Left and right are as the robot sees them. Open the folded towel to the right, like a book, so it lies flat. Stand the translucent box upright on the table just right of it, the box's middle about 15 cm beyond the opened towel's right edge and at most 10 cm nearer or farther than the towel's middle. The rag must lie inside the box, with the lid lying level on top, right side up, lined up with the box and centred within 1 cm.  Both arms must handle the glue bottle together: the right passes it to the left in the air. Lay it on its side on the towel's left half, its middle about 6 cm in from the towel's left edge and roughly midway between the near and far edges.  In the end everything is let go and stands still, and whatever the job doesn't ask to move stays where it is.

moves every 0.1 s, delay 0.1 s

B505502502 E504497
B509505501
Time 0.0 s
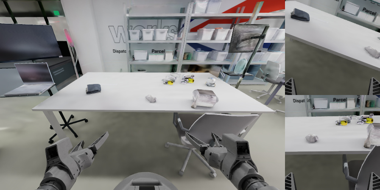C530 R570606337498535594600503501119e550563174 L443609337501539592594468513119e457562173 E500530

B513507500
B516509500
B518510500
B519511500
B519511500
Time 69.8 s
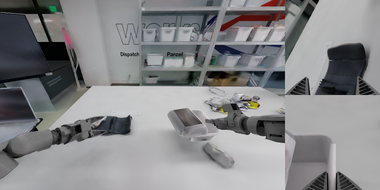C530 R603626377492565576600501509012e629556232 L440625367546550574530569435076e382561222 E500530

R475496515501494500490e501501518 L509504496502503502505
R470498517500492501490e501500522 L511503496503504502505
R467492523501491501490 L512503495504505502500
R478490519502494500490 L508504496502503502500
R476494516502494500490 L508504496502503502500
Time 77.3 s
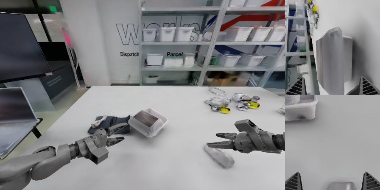C530 R601637346458572556581501559102e621568216 L474627355567534566476594477088e382563228 E500530

R518502481
R518503481499502499508
R523501478499501499508
R525502474499502499505
R519502481
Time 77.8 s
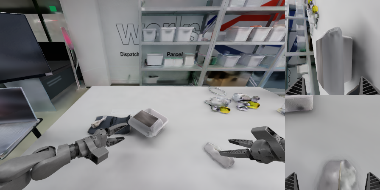C530 R611638337460573556582501557111e619566209 L474627355567534566476594477088e382563228 E500530

R515502484499501500509
R515501487500501500508
R515501488500501499505
R512500489
R509500491
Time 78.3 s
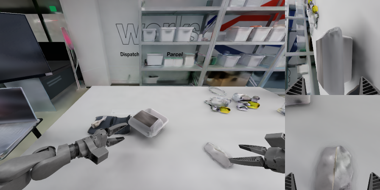C530 R619639328462574556583501556119e617565204 L474627355567534566476594477088e382563228 E500530

R508500493
R507500495
R506500496500501500500
R506499496
R506499496
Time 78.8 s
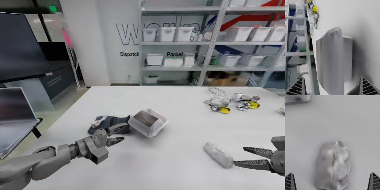C530 R622639325462574556583501555119e616564202 L474627355567534566476594477088e382563228 E500530

R506499496
R505500497
R503500499
hold
hold
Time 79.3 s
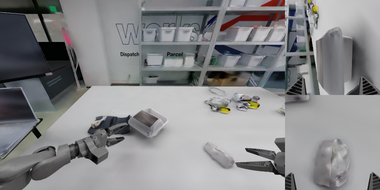C530 R624639324462574556584501555119e616564202 L474627355567534566476594477088e382564228 E500530

hold
R494509509 L508505507504498496500
R487518519500499499500 L516510513507497493500
R483520523 L513509520509496493500
R484517525 L513507525510495492500
R484518526 L516510526511495490500
R487512522 L512506523509496492500
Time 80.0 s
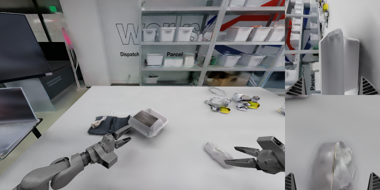C530 R617648332462574555583501556119e618567207 L483634360568518571488598488088e388577232 E500530

R489511519 L512504526508496493500
R489515517 L518507528508496493500
R491515514 L517504527506496495500
R493512512 L513498527503497497500
R494512511 L513497523
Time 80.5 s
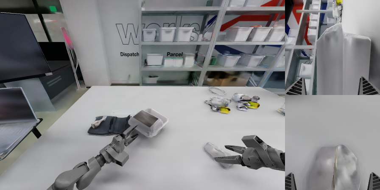C530 R613655339463575555583500556119e618571213 L491638369566503575498600498088e399591240 E500530

R495513510 L513498521
R497507508 L507499514
R499500505500500500494 L506499513
R499499502500499500494 L507501512
R499500501500500501488 L507500513
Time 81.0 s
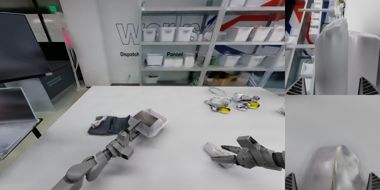C530 R611660342462574555583500556115e618573216 L497637377565501576500600499088e404595246 E500530

R498500501500500501488 L505500510
R497500501500500501488 L502497506502499499494
R498499500500500500488 L499495503503499498494
R499500500500500500488 L498494502504499497490
R500500500500500500488 L499494501504500497488
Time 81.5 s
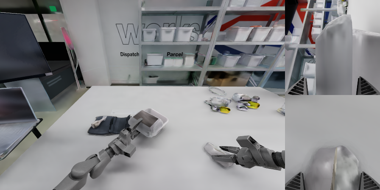C530 R611660342462574555583501556089e619573216 L499636380565497576501600502081e406596249 E500530

R500500500500500500488 L499494501503500497488
R500500500500500500488 L500493500503500497490
R500500500500500500488 L501495500502500498494
R500500500500500500494 L501498500501500499488
R500500500500500500494 L501499500501500499488
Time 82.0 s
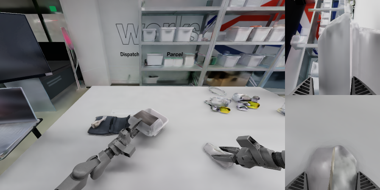C530 R611660342462574555583501556080e619573216 L498633380564491576505600507060e407597250 E500530

R500500500500500500494 L502500500500500500488
R500500500500500500504 L502499500500500500491
L501499500500500500492
L500500500500500500494
L500500500500500500504
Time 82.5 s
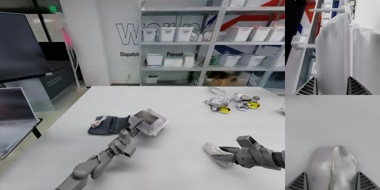C530 R611660342462574555583501556080e619573216 L499633380565491576506600507050e407596249 E500530

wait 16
R499488501 L496486496
R498476501 L493472492
R487474506 L483475485
R477480510499498500500 L478487477
R478482513 L478494478
R479481516 L478496476
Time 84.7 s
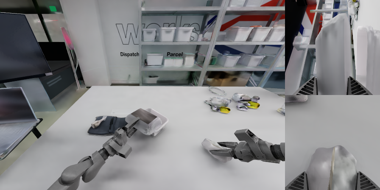C530 R606652344461574555583501556080e620571217 L495625374565491575505600508050e402593242 E500530

R476480517500499500500 L476497474
R477480517 L477499475
R477480517501498499500 L477500474
R474480517 L475499472
R475482515 L477499474
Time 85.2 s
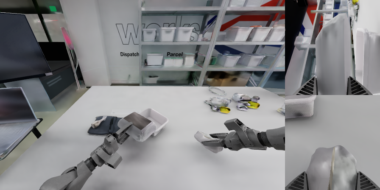C530 R594642353461574554582501558080e623570224 L483623361565491576505600508050e395585232 E500530

R475483516500498499500 L487500486
R473483518 L495499496
R475483518500498499500 L497497501
R475488519501498499500 L497496502
R472493521501498499500 L496496502
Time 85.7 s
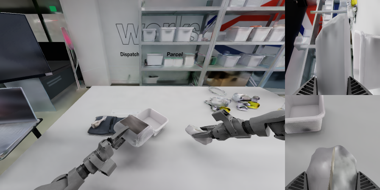C530 R581635360460575552580501560080e625569235 L479624355565491575505600507050e392581228 E500530

R474493520 L496496502
R475491522501498499500e497507530 L498498502
R472493523e494512532 L499499501
R474488526503498500500
R474487527503498500500
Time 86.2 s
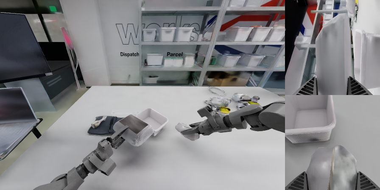C530 R567636367459576550578502562080e624571248 L479623356565491576505600507049e392581228 E500530

R472492525
R476489526502499499500e487514531
R473488526e484515532
R471491527502499500500
R473491524
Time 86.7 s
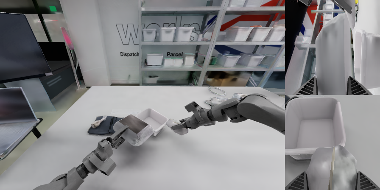C530 R553636376458577548577502564080e619576263 L479623356565491576506600507049e392581228 E500530

R474491525502498500500
R472495524
R474493523
R473493523502499500500e484500528
R470496523e484497530
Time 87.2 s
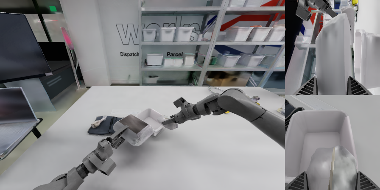C530 R540635385456576548575502566080e611581275 L479623356565491576506600507049e392581228 E500530

R473492524502499500500
R471491524501498500500
R472495522
R473494521501498500500
R483495514e493493514
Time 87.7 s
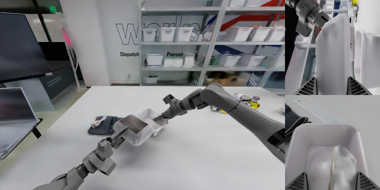C530 R525636394456577546573501568080e601581289 L479623356565491576506600507049e392581228 E500530

R487495511e497492512
R488494513
R487496512
R487497509
R491498508e498493509
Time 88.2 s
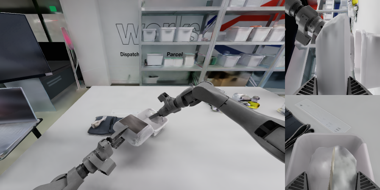C530 R518635399455577546573501569080e597579295 L479623356565491576506600507049e392581228 E500530

R493498507e502491508
R496495509501499500500
R496495508
R496497507
R495498506
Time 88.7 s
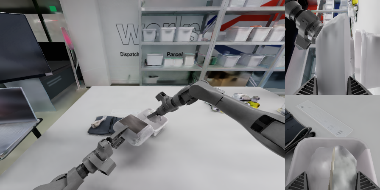C530 R515635401455577545572502569080e596577298 L479623356565491576506600507049e392581228 E500530

R496498505
R498498504e502495503
R499499503e503495502
R501496504
R500497503
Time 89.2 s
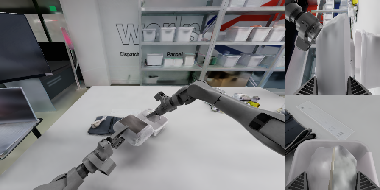C530 R514635402455577545572501570080e596576299 L479623356565491576506600507049e392581228 E500530

hold
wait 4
R500515500
R500530500
R501527499
R501527499
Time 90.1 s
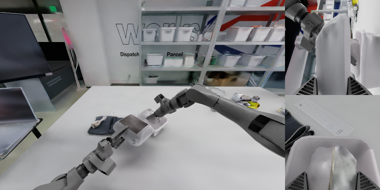C530 R514641402455576546572501570080e596577298 L479623356565491576506600507049e392581228 E500530

R500533500
R500528498
R500518499
R501516500
R501519499
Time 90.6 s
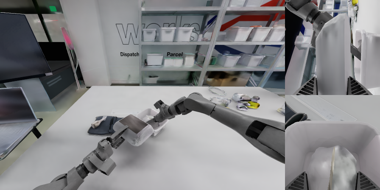C530 R514652402455576546572501569080e595580295 L479623356565491576506600507049e392581228 E500530

R500518499
R500511500
R500505500
hold
hold
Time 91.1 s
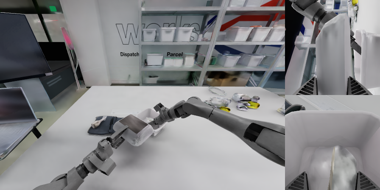C530 R514658402455576546572501569080e594582294 L479623356565491576506600507049e392581228 E500530

hold
hold
hold
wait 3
R500500500500500500514
hold
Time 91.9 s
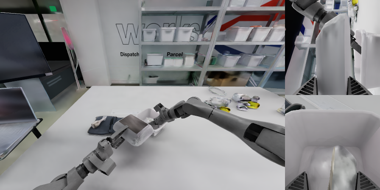C530 R514658402455576546572501570080e594582294 L479623356565491576506600507049e392581228 E500530

R500500500500500500496
R500500500500500500489
R500500500500500500495
hold
hold
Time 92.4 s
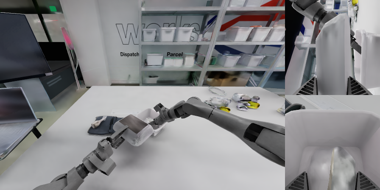C530 R514658402455576546572501570080e594582294 L479623356565491576506600507049e392581228 E500530

hold
hold
R500500500500500500528
R500500500500500500528
R500500500500500500515
hold
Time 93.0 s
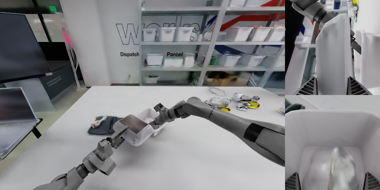C530 R514658402455576546572501570106e594582294 L479623356565491576506600507049e392581228 E500530

hold
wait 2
R502485497
R505470494
R507466495
R509466495
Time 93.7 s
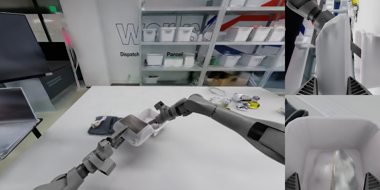C530 R515652400454576546572501570107e596581294 L479623356565491576506600507049e392581228 E500530

R509464494e509494499
R509466495e509494498
R513479483502500503500
R521484477505500505500
R524490475505501504500
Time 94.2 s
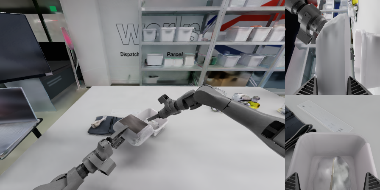C530 R519636397452573548572501570107e603577290 L479623356565491576506600507049e392581228 E500530

R524500472505501505500
R525505471506501506500
R528511468506500506500
R518509479503500504500
R519510479503501503500
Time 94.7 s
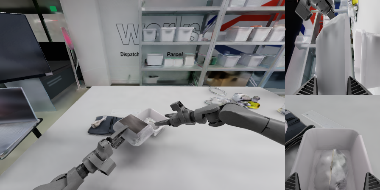C530 R530635385446563556572501569107e620573266 L479623356565491576506600507049e392581228 E500530

R521504477506501506500e518483457
R527509470507500506500e518477452
R516516473502500503500
R517516474502500503500 L507500510500501500500
R521505477506501506500 L513501521500503500500
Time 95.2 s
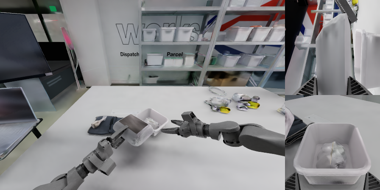C530 R539637375441552562573500569107e627565250 L479623357565491576505600508049e392581229 E500530

R527509471506501506500e506483470 L519502525500504499500
R518508480503500503500e500498477 L512499517
R517518472501500504500 L512499516500502499500
R521512472505501506500 L517503519499503500500
R525509471507501507500 L519502525499504500500
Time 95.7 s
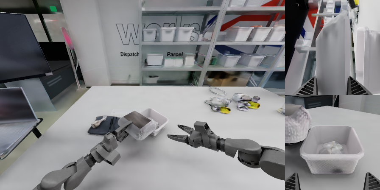C530 R548639365437540567573500568107e629560239 L484624366568491573506600507049e394586238 E500530

R516505482504501504500e490518472 L512500516
R506504494e490519478 L514500519500503499500
R503505497 L521504524500504499500
R500502498 L519501524500504500500
R500498502e493512490 L518505521
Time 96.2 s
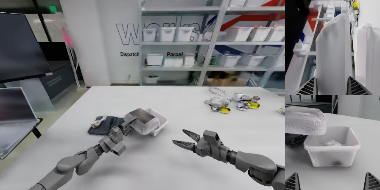C530 R553641358436534569574500568107e626565229 L491625377572490569507600507049e398590251 E500530

R500498502e490516488 L520512519
L519515515
L516514511
L512515504
Re491513491 L507513501
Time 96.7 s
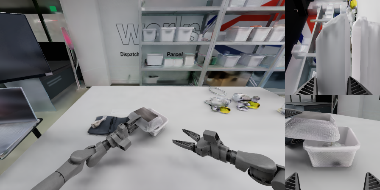C530 R553641359436534569574500568107e624568227 L498630385572491568507600506049e404593261 E500530

Re492512492 L505509499
R501502499 L505505498
L505503497
L505503496
L505503496
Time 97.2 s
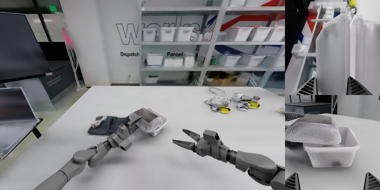C530 R553641359436534569574500568107e623570225 L498632386572490568507600507049e406594262 E500530

L504503497
L502502498
L502502499
hold
hold
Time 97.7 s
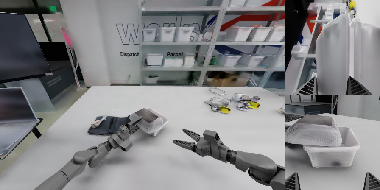C530 R553641359436534569574500568107e623571225 L499633385573491568507600506049e406594263 E500530

L499500501500501500514
L499500501500501500514
L499499500501500500510
hold
hold
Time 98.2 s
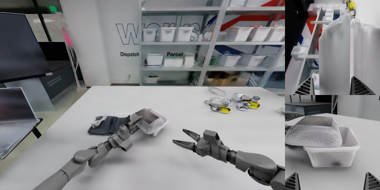C530 R553641359436534569574500568107e623571225 L499633385573491567507600507061e406593263 E500530

hold
hold
L500504500498500502512
L501508501496500504512
L499508502495500505519
L496507504495499505513
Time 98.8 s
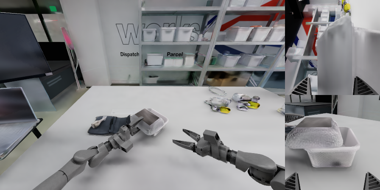C530 R553641359436534569574500568107e622571225 L501636384574496567503600503074e405593262 E500530

Re495507497 L484502493495499505507
Re495507496 L473498483496499505500
L474500481496499504500
L478498481495500504500
L479494483495500505500
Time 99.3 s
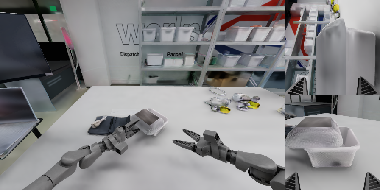C530 R553641359436534569574500568107e621572224 L493637379574507567494600495083e398589254 E500530

L482493485496500505500
L491491492496500504500
L496488500497499503500
L499486504498499502500
L498488504499499502500
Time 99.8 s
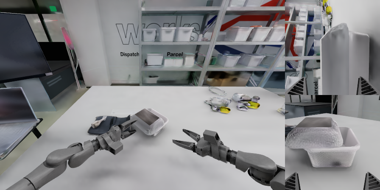C530 R553641359436534569574500568107e621572224 L489634374573517566487599489083e392583248 E500530

L497489505499499502500
L497490504
L497491504499500501500
Re497504499 L497492504
Re497504498 L498490505499499501500
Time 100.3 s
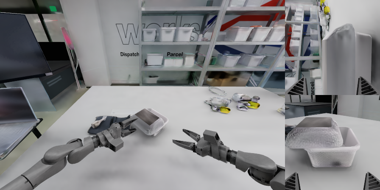C530 R553641359436534569574500568107e621573224 L489631374573521565485598486083e390581247 E500530

L498490504
L497492504
L496496503
L496496504
L496497504
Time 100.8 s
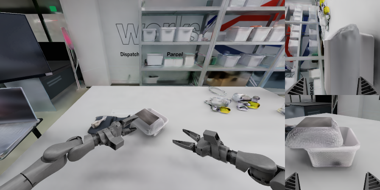C530 R553641359436534569574500568107e621573223 L490629374573522565484598485083e390581247 E500530

L496497504
L497497503
L498498502
hold
hold
